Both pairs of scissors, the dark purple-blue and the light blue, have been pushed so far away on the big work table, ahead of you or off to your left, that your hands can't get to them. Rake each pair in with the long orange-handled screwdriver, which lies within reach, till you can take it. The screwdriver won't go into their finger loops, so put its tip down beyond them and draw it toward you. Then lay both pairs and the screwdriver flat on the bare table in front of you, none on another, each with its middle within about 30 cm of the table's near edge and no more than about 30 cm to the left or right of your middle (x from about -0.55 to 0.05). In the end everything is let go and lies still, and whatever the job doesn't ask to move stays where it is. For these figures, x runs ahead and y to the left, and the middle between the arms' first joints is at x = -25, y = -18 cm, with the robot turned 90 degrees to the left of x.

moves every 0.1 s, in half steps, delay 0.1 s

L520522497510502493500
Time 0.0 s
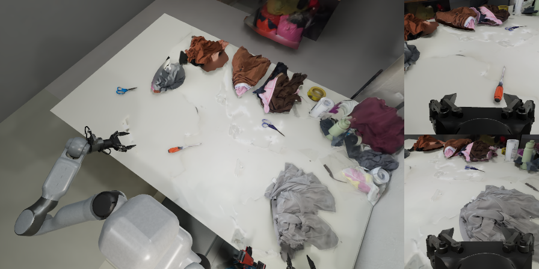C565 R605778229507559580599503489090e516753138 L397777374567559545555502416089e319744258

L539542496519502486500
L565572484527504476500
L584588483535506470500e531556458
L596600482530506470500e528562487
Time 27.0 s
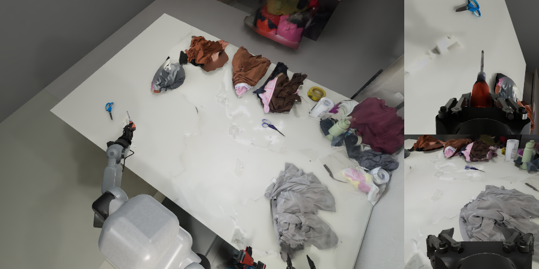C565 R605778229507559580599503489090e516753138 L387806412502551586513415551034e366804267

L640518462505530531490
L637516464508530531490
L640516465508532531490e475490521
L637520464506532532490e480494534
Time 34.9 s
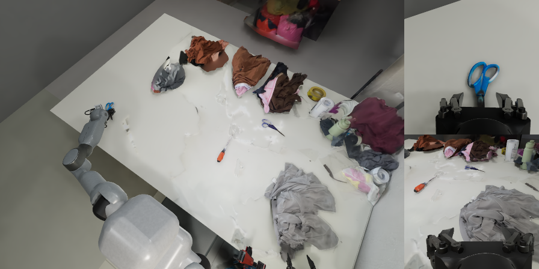C565 R605778229507559580599503489090e516753138 L320837460475574562593501537063e338757329

hold
hold
L498504501
L498508501
L500510503
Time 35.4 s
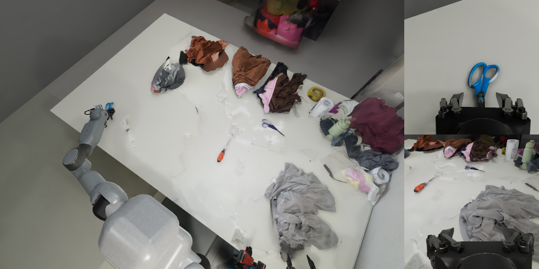C565 R605778229507559580599503489090e516753138 L319837460475574562593501537063e339757329

L500510503
L500508503
L500508503e504490509
L501510502500498500500e503490510
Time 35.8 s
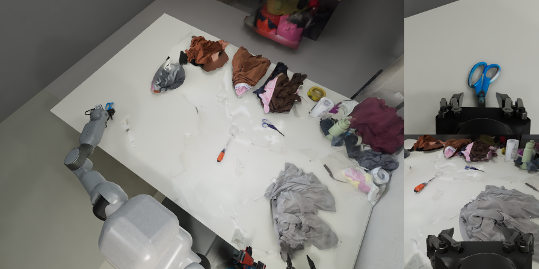C565 R605778229507559580599503489090e516753138 L319839461475574562593500537063e340757330

L496508501
L497508502
L500508503
L501508502500500500489
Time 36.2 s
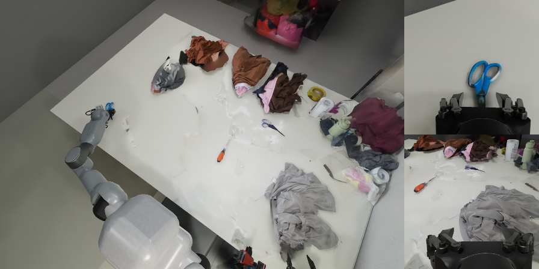C565 R605778229507559580599503489090e516753138 L319840462474574562593501538063e340757331

L500508500500500500489
L502510499500500500492
L503512500
L503510500e503492508
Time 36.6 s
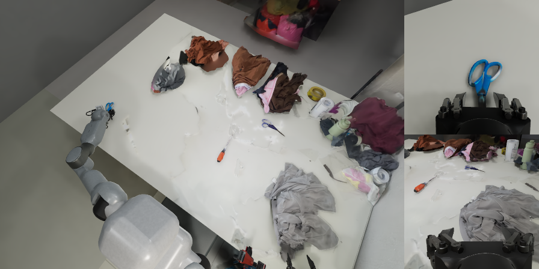C565 R605778229507559580599503489090e516753138 L319842462474574562593501538053e341757331

L502506499499500498460e500488507
L497500500498500501460
L498498501500500500460
L500500500500500500476
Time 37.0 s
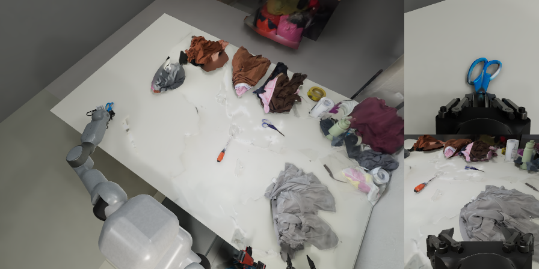C565 R605778229507559580599503489090e516753138 L319842462474574562593501538018e341756332

L500500500500500500483
L500500500500500500483
L500500500500500500483
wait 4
L500488497
L500476497
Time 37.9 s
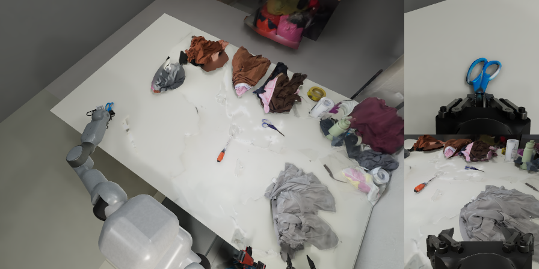C565 R605778229507559580599503489090e516753138 L319842461474575561592501538018e341755332

L502466499
L504466499
L506480501
L507492502
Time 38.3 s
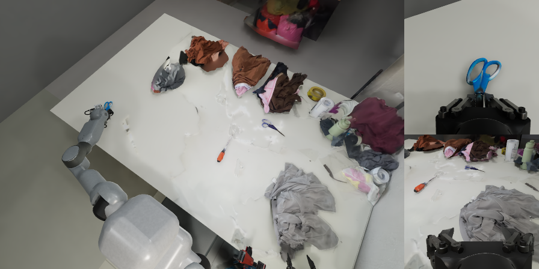C565 R605778229507559580599503489090e516753138 L319837461474574561593501538018e338753331

L506498501
L504498502
L502496503
L501496502
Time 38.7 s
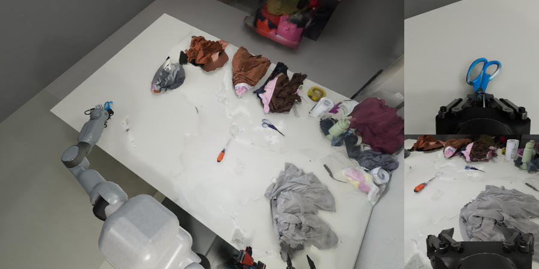C565 R605778229507559580599503489090e516753138 L319836461474574562593501538018e337751330

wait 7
L502472499
L503446498
L531430475501514502490
L560436446500526500490
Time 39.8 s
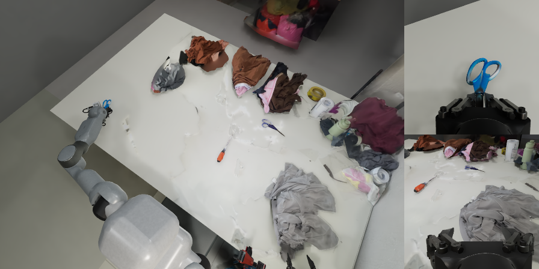C565 R605778229507559580599503489090e516753138 L320829460475574562593500538018e335744330

L588470421497538502490
L600508402495542506490
L596538380490544507490
L593532383492544503490
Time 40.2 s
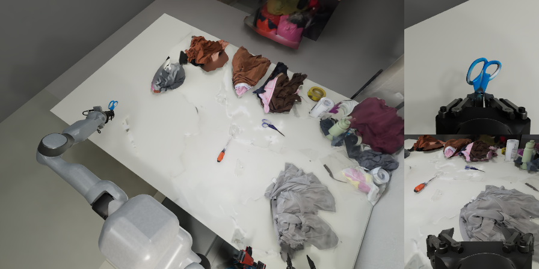C565 R605778229507559580599503489090e516753138 L339822443493573568600501509017e334707329

L591516394496544501490e532420504
L595512396497544500490e532432504
L591514394496546501490
L593516393496546501490
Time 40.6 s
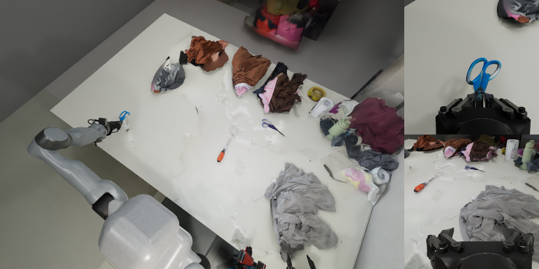C565 R605778229507559580599503489090e516753138 L359823424515573566597501477017e340692330

L590512397497544502490
L593512397497546500490
L593510397497546500490
L589510398496544501490
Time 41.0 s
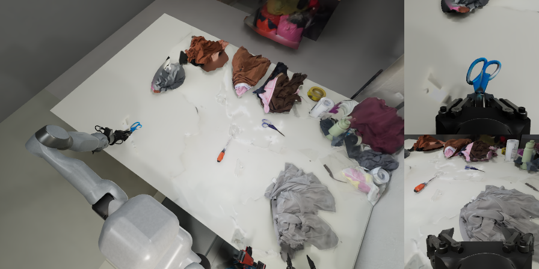C565 R605778229507559580599503489090e516753138 L378824405535574558584502446017e344686330

L592508398497546500490
L593508400497546500490
L594508402497544500490
L596504405499544498490
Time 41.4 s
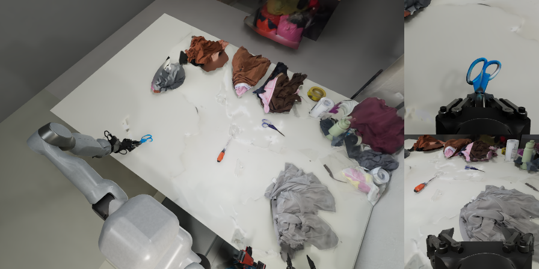C565 R605778229507559580599503489090e516753138 L395825387550574544565502424017e347684331

L594504404499544498490
L594502404499544498490
L594502404499542498490
L595504403500540500490
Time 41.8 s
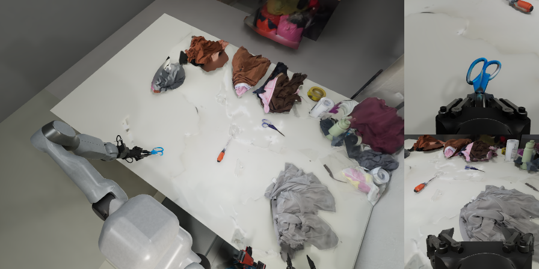C565 R605778229507559580599503489090e516753138 L414826368562574526537502407017e349684334

L595504403499540498490
L597502402497540500490
L571526428497528500490
L552548449499518498490
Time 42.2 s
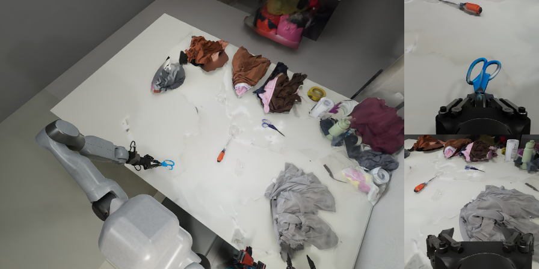C565 R605778229507559580599503489090e516753138 L434828347566574506508501400017e348692337

L521562477499508498490
L508560497
L496548505
L498534504
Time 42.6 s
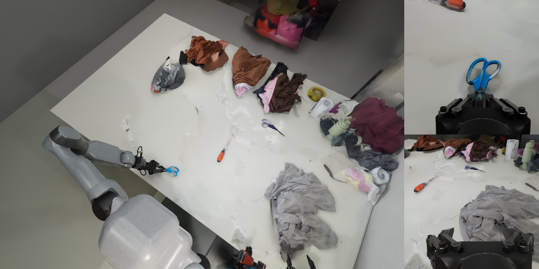C565 R605778229507559580599503489090e516753138 L437840344567574503504500400017e342706339

L499516506501500502540
L497506502500498500540
L498502501500500500537
L497504500500500500518
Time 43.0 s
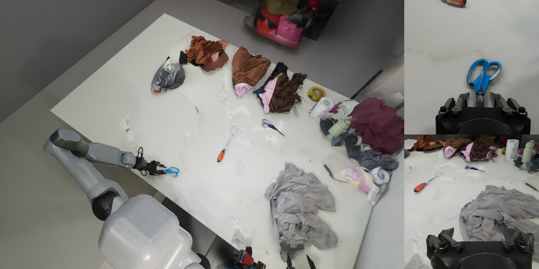C565 R605778229507559580599503489090e516753138 L437841344567574504504501400047e340710338

L497502500500500500506
L497502502e505496504
L497502502
hold
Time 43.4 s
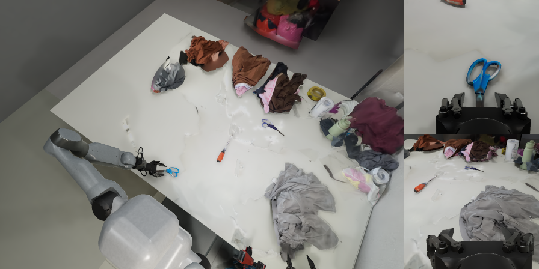C565 R605778229507559580599503489090e516753138 L437842344567574503504501400059e341709338

hold
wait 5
R498496528508496501500 L500474500
R494494556516490501500 L500448500
R491492593524484502500e538492512 L498414507500498500500
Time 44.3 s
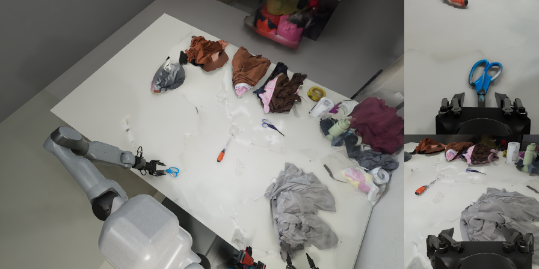C565 R605777234504555584600504492090e519753140 L437837346567574504505501400059e344701338

R491488616530480503500e553488518 L493396515500494500500
R485496625528476504500 L483398545502488499508
R487492631531476505500 L477410567502482496508
R486488634525480504500 L469422590502478496512
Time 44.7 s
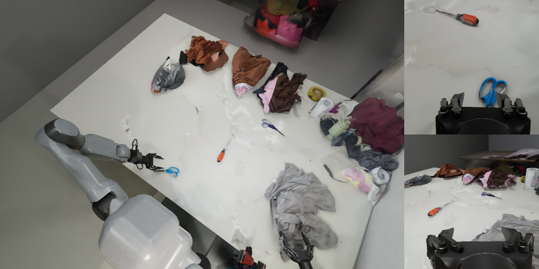C565 R602775258490534593599507509090e529753145 L434816354568573510514501401065e352680334

R486490634521482505500 L467428601502474496508
R482488635514484502500e583468546 L465430605504474495511
R484494633508486501500e587452551 L467430601504474495508
R479494634500488500500 L466432602504474495511
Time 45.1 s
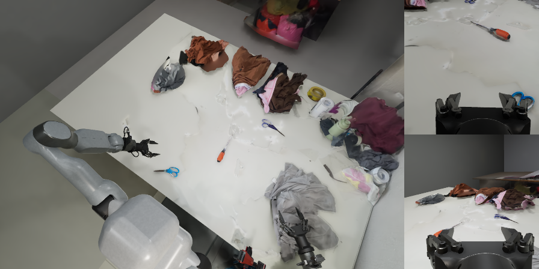C565 R600772285480522595598507519090e544749154 L428802375568570524533501405078e353670325

R480498631493492500500 L468434598504476495508
R474492633484494499500 L472448580502482496509
R471496633476496498500 L479458563502486496505
R466496634466500495500 L489478533502492499500
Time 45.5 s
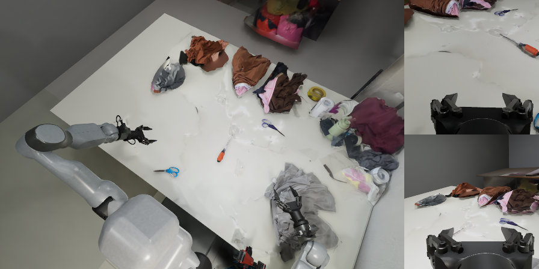C565 R597771311479529593598511519090e560731168 L423791391566567534546501411088e352667321

R465504632456504495500 L497492510
R458504632451506494500
R457510631447508492500
R443518629453510490500
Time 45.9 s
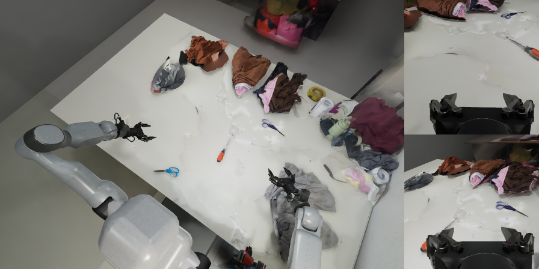C565 R593773336487559580599514506090e569706192 L422790393565567535547501412088e352667320

R434528623460514490500
R416552606470514492496
R408562594479514491500
R398580570490516493494
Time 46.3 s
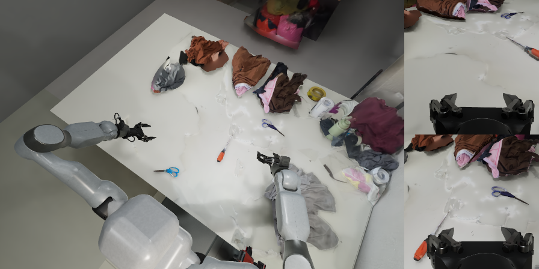C565 R581781358502575566599508489087e570692220 L423790393565567535547501411088e352667320

R389582559497516492495e486500599
R387596535502514493494e491516589
R386594531510512493500
R383604516512514493494
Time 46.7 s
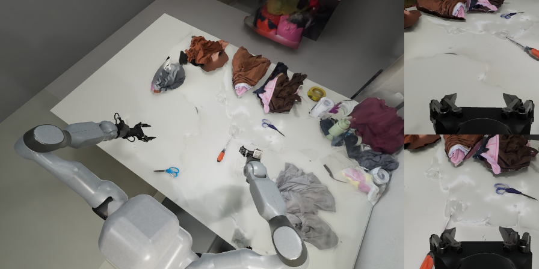C565 R563795368516570569597503475081e567695240 L423790393565567535547501411088e352667320

R384604511514514492500
R378608510512512493494
R379608511512512493500
R383608513512510493495
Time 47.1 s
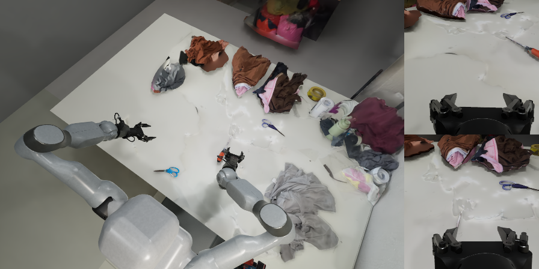C565 R545813372531559575592500462075e563708259 L423790393565567535547501411088e352667320

R391608513511510495500e442626604
R426598507506504498500e464618559
R454590499501500502500
R490550497
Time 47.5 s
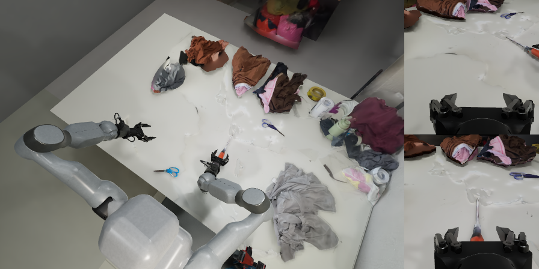C565 R531831374536553577591501457073e555726274 L423790393565567535547501411088e352667320

R494520499e499526498
Re505514494
hold
hold
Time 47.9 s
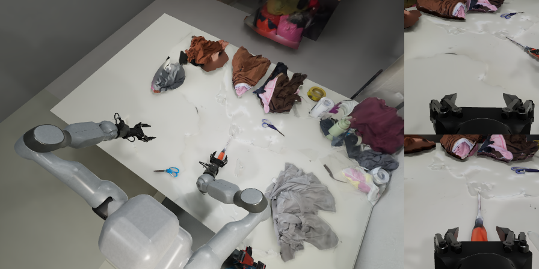C565 R530833374535554577591500458073e555731275 L423790393565567535547501411088e352667320

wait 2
R500504497500502500500
R499508496500504500500
R498512497e506534488
R493510498500502500500e510540483
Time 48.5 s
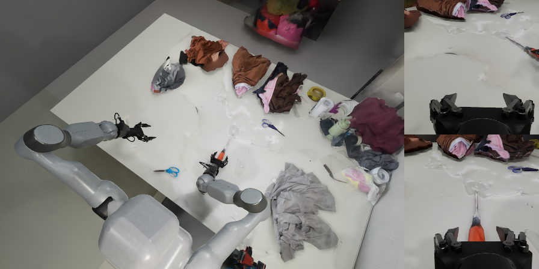C565 R530834374537553576590499457073e555733274 L423790393565567535547501411088e352667320

R501514492
R499514496501504502500
R500512497
R496510498e503528488
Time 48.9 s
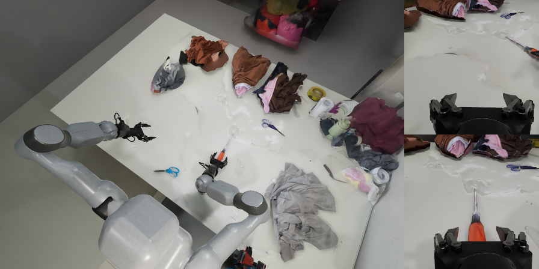C565 R531836372539553575589500454073e556738273 L423790393565567535547501411088e352667320

R496510501500500500494e505532484
R500516497498502501494
R500516497498502501495
R499510498
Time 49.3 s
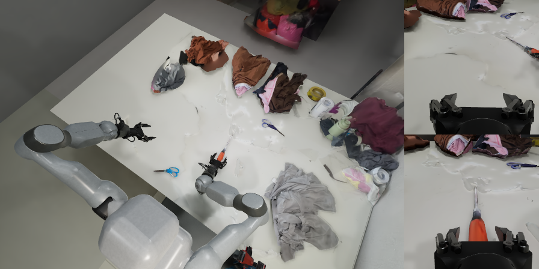C565 R530838372539554575589500454067e556742271 L423790393565567535547501411088e352667320

R497510500500500500495e502522489
R496510501e503526488
R500516497
R502512499
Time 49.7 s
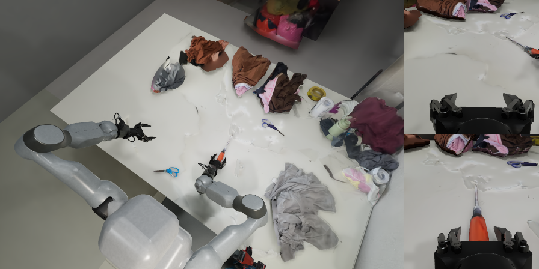C565 R530840372539553575589500454064e556745270 L423790393565567535547501411088e352667320

R498510501
R497512502
R496512501e500520490
R494512499e502520489
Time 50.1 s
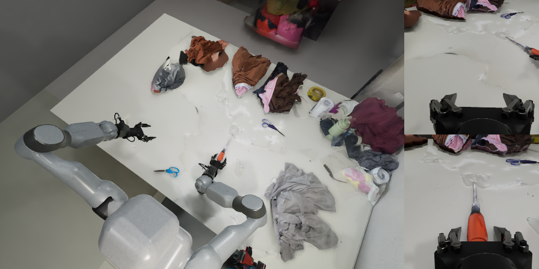C565 R530842373539553575589500454063e556747269 L423790393565567535547501411088e352667320

R499514498501500502493
R502512499500500500493
R500518497498500501494
R498520494
